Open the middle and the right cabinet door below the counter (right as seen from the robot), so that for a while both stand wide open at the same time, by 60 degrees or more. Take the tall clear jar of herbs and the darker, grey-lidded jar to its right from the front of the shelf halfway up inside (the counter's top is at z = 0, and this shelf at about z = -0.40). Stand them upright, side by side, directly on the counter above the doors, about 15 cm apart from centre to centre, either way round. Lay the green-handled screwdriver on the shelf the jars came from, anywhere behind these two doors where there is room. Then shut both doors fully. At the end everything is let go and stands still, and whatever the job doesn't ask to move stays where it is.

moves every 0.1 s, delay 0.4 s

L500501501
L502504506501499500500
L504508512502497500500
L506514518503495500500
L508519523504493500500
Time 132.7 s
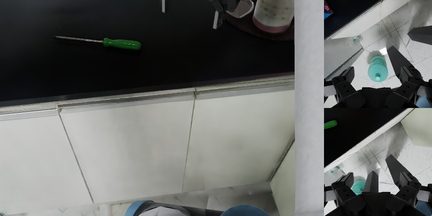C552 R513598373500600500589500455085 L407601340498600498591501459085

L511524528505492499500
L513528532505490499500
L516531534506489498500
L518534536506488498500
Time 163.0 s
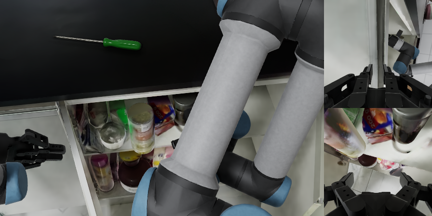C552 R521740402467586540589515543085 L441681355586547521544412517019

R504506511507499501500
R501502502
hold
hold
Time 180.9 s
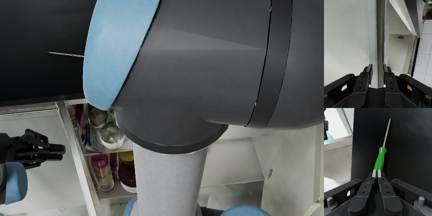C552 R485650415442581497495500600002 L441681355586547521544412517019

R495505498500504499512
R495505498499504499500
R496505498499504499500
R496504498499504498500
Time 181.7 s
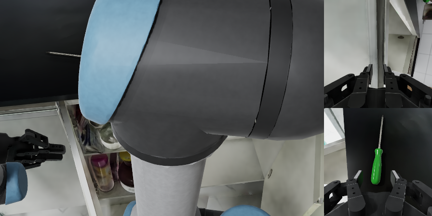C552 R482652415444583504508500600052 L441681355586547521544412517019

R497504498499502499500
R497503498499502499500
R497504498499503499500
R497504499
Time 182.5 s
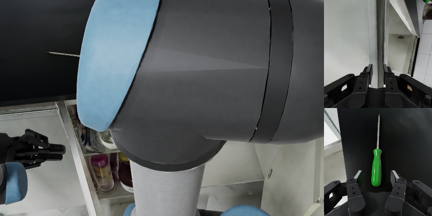C552 R480653415446584507514500599052 L441681355586547521544412517019

R497504498499503499500
R498503498
R499503499
R499502499
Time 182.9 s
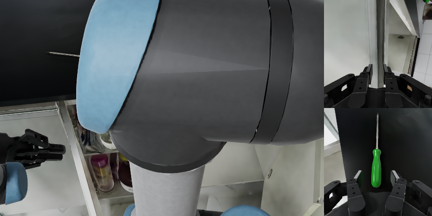C552 R479654415447584509516500599052 L441681355586547521544412517019

R500502499
R500502499
R500502499
hold
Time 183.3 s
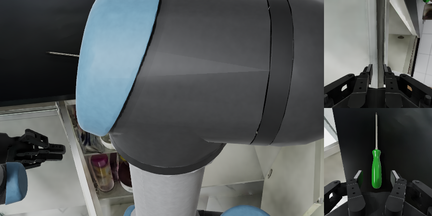C552 R479655415448585510518500598052 L441681355586547521544412517019

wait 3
R499504500500500500494
R497508500500500500494
R496511500500500500495
R496512500
R496511500
R496511500
R496511500
R496512501
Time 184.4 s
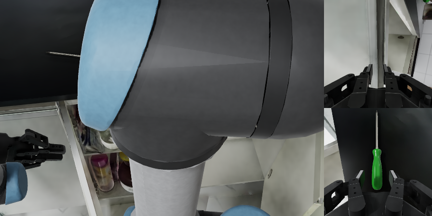C552 R478657415448585510518500598046 L441681355586547521544412517019

R496512501
R496511501
R497510500
R497509500
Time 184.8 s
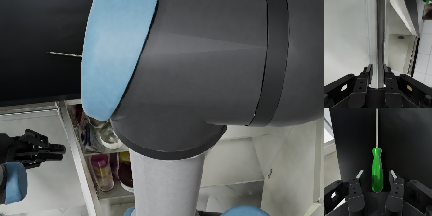C552 R476661415448585510518500598046 L441681355586547521544412517019

R498507500500501500460
R498504500500501500460
R499502500500501500460
R500501500500500500472
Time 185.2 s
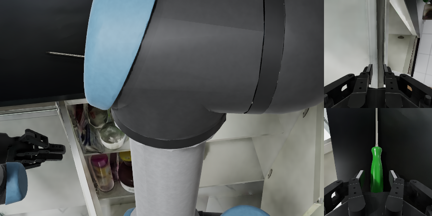C552 R475665415448585510518500598046 L441681355586547521544412517019

R500501499500500500476
R500501499500500500476
R500501499499500500476
hold
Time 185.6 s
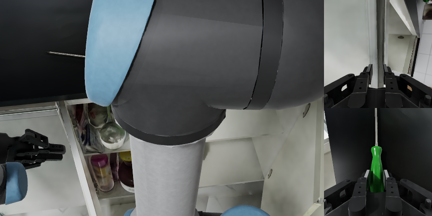C552 R474666416448585510519500598024 L441681355586547521544412517019

R500495499
R500489499
R506481491500495501490
R513478483501490503490
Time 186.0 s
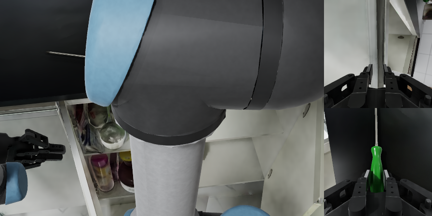C552 R474666416448585510519500598024 L441681355586547521544412517019

R517474478501486504490
R517474478501486505490
R517474478501486505490
R518474478501486505490
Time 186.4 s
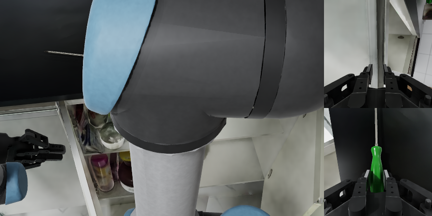C552 R476663413447584507516501599024 L441681355586547521544412517019

R511482487501491503490
R505490496501497501490
R500497502
R500497501
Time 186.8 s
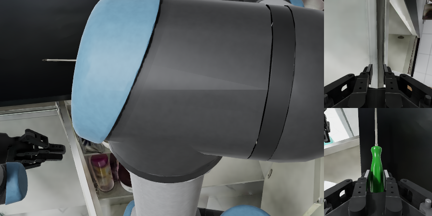C552 R482655404442581497498501600024 L441681355586547521544412517019

R500497500
R500497500
hold
hold
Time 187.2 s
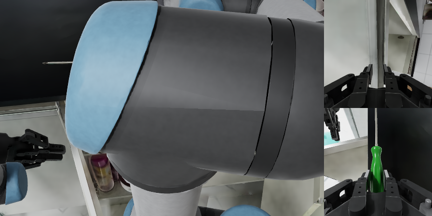C552 R484652402441580495492501600024 L441681355586547521544412517019

R508505494501499497490
R526520477503499491490
R549539455504498482490
R565553437504498475490
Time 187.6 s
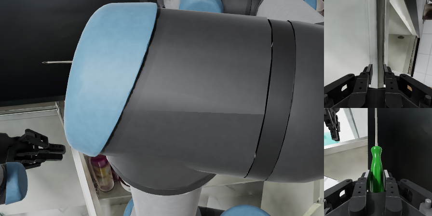C552 R483651402441580495493501600024 L441681355586547521544412517019

R569556430503497473490
R559548436502498476490
R540532455501499483490
R518514480500500492490
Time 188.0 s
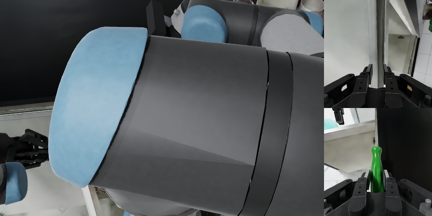C552 R494660391453588497491499600024 L441681355586547521544412517019

R505504495
hold
hold
hold
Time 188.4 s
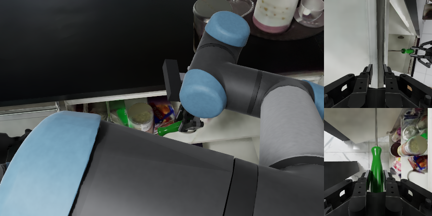C552 R512675371477597498489500599024 L441681355586547521544412517019

R502502501
R506508504499503499490
R511517507498508498490
R516528509497513496490
R520536509497517496490
R524542508497519495490
R527546506496522495490
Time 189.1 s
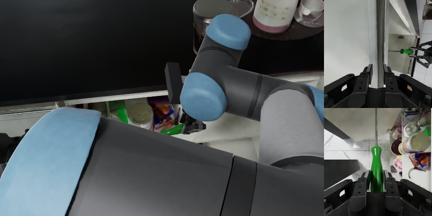C552 R515678371479598498491500600024 L441681355586547521544412517019

R528549503496524494490
R527551498496526493490
R526550493496527493490
R524548488496527493490
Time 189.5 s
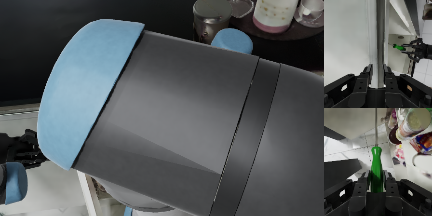C552 R522690374484599498512503599024 L441681355586547521544412517019

R522544485497527493490
R519540481497525493490
R517534480498524494490
R514529480498522495490
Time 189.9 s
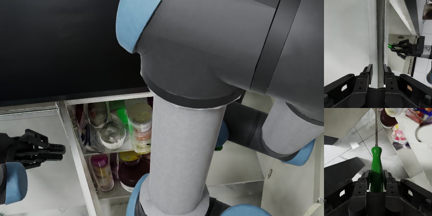C552 R532708374492600498544505590024 L441681355586547521544412517019

R511523481499520495490
R508518483498516496490
R505512486499512497490
R503507491499507498490
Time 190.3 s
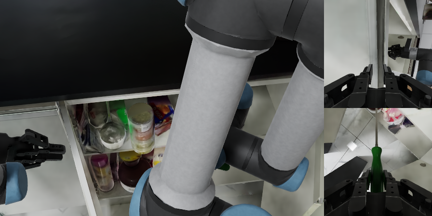C552 R539722368499600497570503572024 L441681355586547521544412517019

R501504495500503499490
R500502498
R500501498
hold
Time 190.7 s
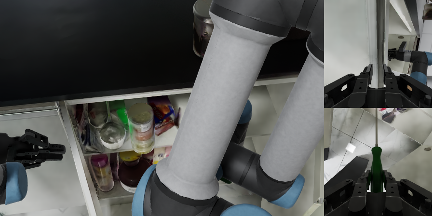C552 R542728362503600495582500557024 L441681355586547521544412517019

hold
hold
hold
R500504509501502501490
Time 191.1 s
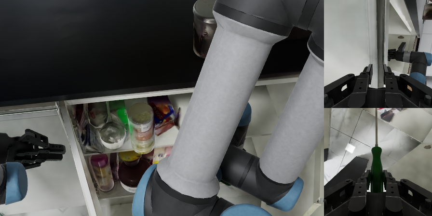C552 R542728362504600495583500556024 L441681355586547521544412517019

R503512533507505502490
R506525566514509504490
R506537593521512506490
R502547607525513510490
R495551607526513512490
R488551596525511514490
R483546578522509513490
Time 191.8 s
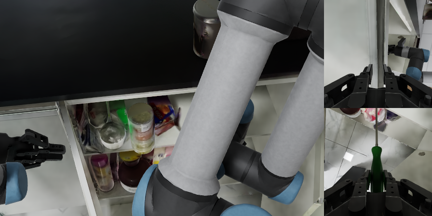C552 R544732372502600503586497551024 L441681355586547521544412517019

R483537555518506512490
R487524533511503508490
R493511514505501504490
R498503504
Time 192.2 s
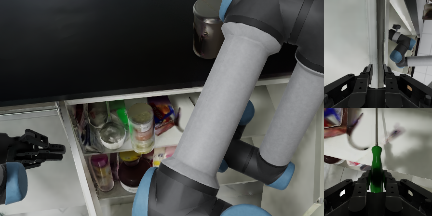C552 R543752414491592538594496533024 L441681355586547521544412517019

hold
hold
hold
R499504502
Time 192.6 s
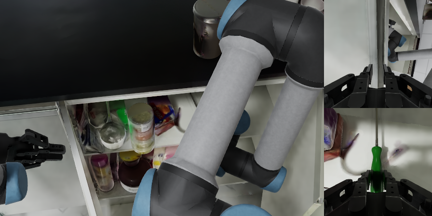C552 R539760425485585551596500529024 L441681355586547521544412517019

R499507503
R499509504
R500509503
R500508502
R500506501
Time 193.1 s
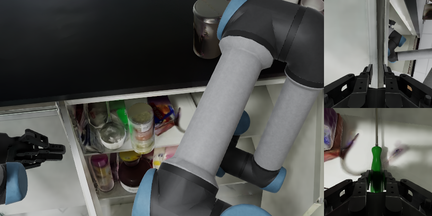C552 R539761426485585551596500529024 L441681355586547521544412517019

R500504501500500500522
R500503500500500500522
R500502500500500500522
R500501500500500500513
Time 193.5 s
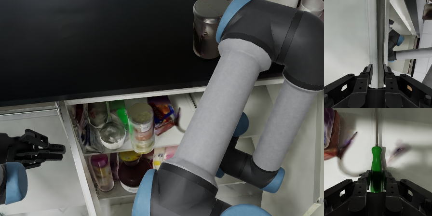C552 R539764427484585551596500529024 L441681355586547521544412517019

R502489494500500500516
R503478487500500500515
R493468480502503500539
R481466478505506500527
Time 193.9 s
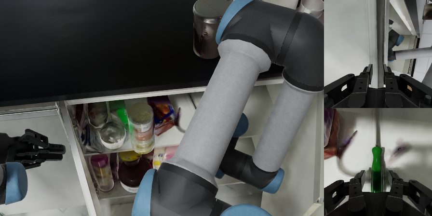C552 R539765427484585551596500529044 L441681355586547521544412517019

R470465475507508501523
R466464474507509501511
R464465473507509501500
R463465473507510501500
